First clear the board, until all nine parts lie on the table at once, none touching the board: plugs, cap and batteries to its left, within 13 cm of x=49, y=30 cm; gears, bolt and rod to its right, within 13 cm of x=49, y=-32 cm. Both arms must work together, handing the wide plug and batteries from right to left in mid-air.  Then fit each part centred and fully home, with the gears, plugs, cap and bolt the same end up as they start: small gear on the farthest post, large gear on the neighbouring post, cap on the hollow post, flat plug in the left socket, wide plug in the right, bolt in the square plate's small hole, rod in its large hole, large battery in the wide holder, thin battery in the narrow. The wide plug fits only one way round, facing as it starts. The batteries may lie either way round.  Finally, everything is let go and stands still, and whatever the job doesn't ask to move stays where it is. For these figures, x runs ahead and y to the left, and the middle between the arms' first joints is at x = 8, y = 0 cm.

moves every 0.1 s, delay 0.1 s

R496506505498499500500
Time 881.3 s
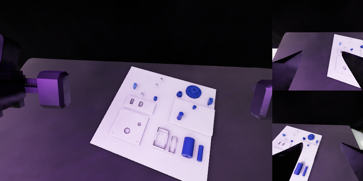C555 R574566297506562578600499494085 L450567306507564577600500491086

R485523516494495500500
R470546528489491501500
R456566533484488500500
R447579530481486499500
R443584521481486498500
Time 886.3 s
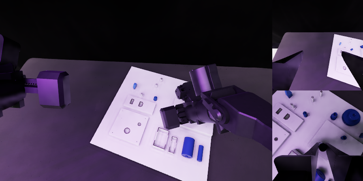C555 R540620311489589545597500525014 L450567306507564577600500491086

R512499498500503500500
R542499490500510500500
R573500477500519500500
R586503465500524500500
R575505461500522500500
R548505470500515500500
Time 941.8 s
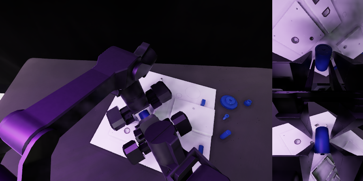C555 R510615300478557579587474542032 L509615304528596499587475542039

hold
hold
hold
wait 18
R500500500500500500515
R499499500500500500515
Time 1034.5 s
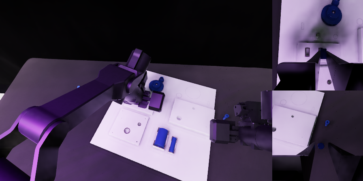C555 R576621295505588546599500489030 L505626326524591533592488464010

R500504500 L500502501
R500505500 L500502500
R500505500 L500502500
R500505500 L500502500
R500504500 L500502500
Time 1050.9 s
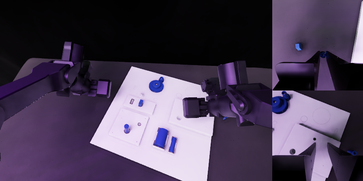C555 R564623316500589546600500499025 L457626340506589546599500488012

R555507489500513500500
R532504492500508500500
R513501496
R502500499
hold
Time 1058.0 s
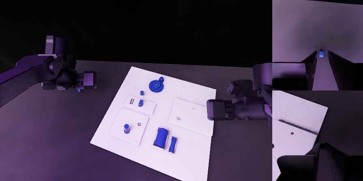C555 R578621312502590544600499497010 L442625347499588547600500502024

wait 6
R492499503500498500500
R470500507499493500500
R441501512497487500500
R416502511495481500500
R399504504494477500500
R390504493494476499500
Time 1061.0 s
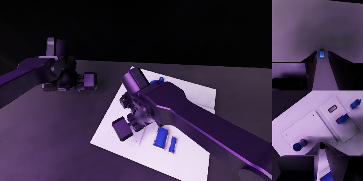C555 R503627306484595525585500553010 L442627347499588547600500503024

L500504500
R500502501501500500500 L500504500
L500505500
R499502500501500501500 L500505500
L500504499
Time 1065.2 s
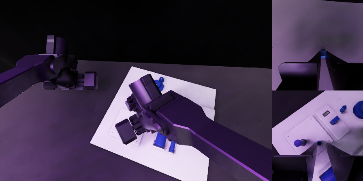C555 R505622306478589540587500549022 L444625346502589546600499499007

hold
R507498499499501500500
R528491498499504499500
R554483493498508499500
R575479485497511498500
R584479475496513498500
R583482464495514498500
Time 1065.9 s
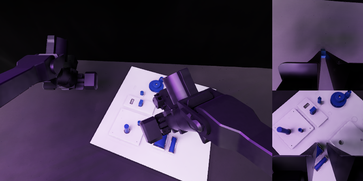C555 R528615301484591539593500538022 L444626346502589546600499499007

R575486458496514498500
R561492457496512499500
R544496463497509500500
R526498476498506500500
R510500490
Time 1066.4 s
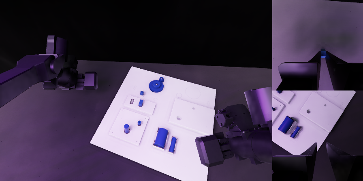C555 R558609282493593535598500518022 L444626346502589546600499499007

R502500498
R500501499
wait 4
L513500499500503499500
L545499495499509497500
L582500487497516496500
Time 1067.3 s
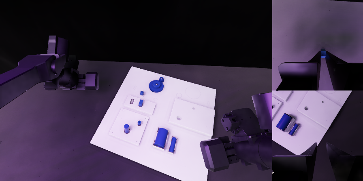C555 R559609280494593535598500517022 L447626346503589545600498496007

L607499477496520495500
L608498468495521495500
L591498465495518495500
L558498474497512497500
L523499489499505499500
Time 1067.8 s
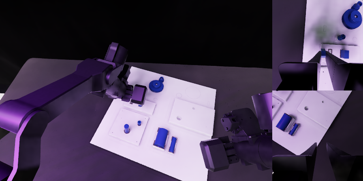C555 R559609280494593535598500517022 L494625331523591534593489466007

L503499498
L498499501
hold
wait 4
L500502500
L500503501
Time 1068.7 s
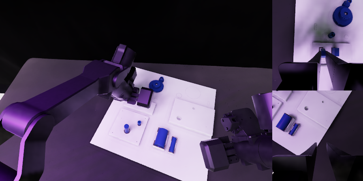C555 R559609280494593535598500517022 L497625330524591533592488464007

L500505500
L499505500
L499504500
L499504500
L500504500
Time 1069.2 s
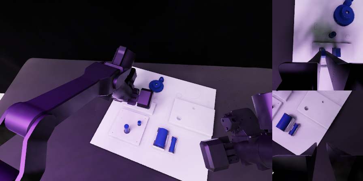C555 R559609280494593535598500517022 L497627330525591533592488464007

L499504501501500501500
L498503502
L499504501504500503500
L501503499507500505500
L501504498508499506500
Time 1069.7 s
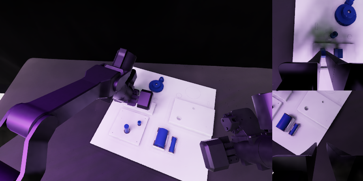C555 R559609280494593535598500517022 L496628330522590537593492463007

L501503500506499504500
L501505500
L500504500
L500503500
L500502500
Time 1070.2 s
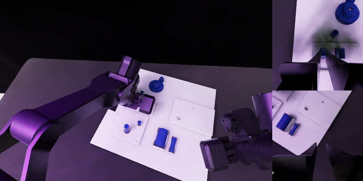C555 R559609280494593535598500517022 L497630330518588543593499463007

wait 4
L499501500500500501514
L500501500501500500514
L500501500500500500508
hold
hold
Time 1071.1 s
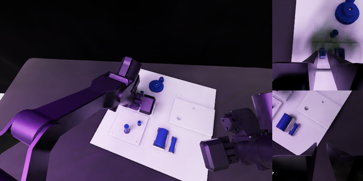C555 R559609280494593535598500517022 L497630330518588543593499463021

hold
hold
L500488499
L500477499
L498477498499498500500
L495483496498495501500
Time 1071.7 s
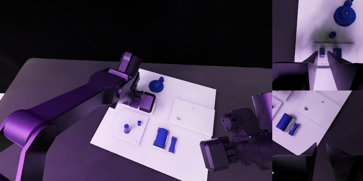C555 R559609280494593535598500517022 L497625330517589543593499463020

L496493497498496501500
L499496499
hold
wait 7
L495497497
L481491490499498500500
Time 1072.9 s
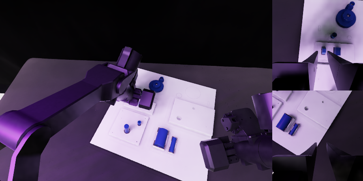C555 R559609280494593535598500517022 L495622329514590542595500468020

L462484478498496500500
L448479466498495501500
L442480456497495501500
L443484449497494501500
L448489446497494501500
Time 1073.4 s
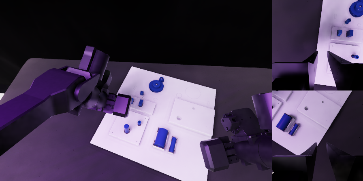C555 R559609280494593535598500517022 L473613315511591540597500475020

L457495449497495501500
L469499458498496500500
L482501473
L493501489
L499500498
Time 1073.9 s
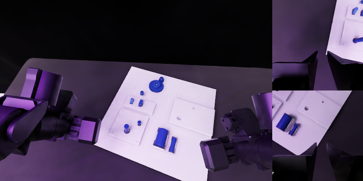C555 R559609280494593535598500517022 L456610296507592538598500482020

hold
hold
hold
hold
hold
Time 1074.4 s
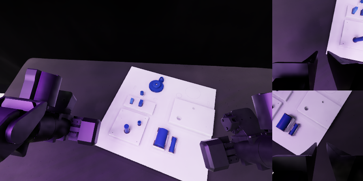C555 R559609280494593535598500517022 L456610295507592538598500482020

hold
hold
hold
hold
hold
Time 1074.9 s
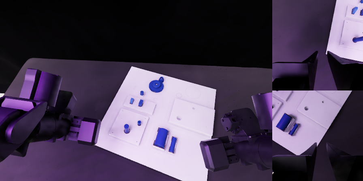C555 R559609280494593535598500517022 L456610295507592538598500482020

hold
hold
hold
hold
hold
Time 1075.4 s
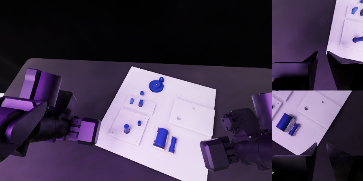C555 R559609280494593535598500517022 L456610295507592538598500482020

done
